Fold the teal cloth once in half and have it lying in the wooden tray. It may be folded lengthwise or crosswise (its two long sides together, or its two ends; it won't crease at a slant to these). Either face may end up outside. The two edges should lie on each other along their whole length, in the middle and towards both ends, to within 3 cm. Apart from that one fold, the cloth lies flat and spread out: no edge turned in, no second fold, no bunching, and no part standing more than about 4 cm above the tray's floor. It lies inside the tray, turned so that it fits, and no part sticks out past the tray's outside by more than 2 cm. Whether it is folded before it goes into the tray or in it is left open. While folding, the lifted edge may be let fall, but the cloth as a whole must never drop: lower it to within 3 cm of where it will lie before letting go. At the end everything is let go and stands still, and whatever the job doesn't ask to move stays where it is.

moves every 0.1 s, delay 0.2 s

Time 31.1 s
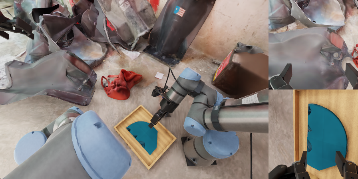C557 R526670306454579458555562557050 L394586365499589546600500502087

R499483500505500496500
R499485500504500496500
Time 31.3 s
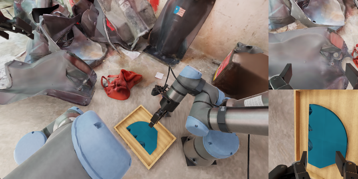C557 R526667306457581460557559558050 L394586365499589546600500502087

R499485500504500496500
R500484501503500496500
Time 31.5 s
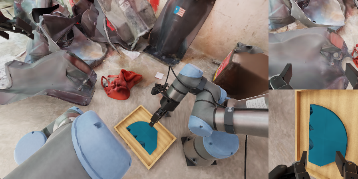C557 R526665306458583462558556559050 L394586365499589546600500502087

R499483501504500496500
R499483501504500496500
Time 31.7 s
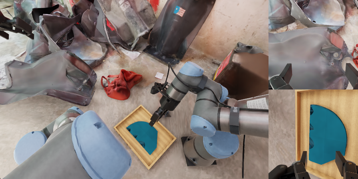C557 R526661306461585465560552561050 L394586365499589546600500502087

R499483500505500496500
R500483500504500496500
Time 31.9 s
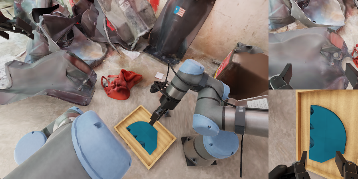C557 R526659306463586466561550562050 L394586365499589546600500502087

R500484500504500496500
R500485500503500496500
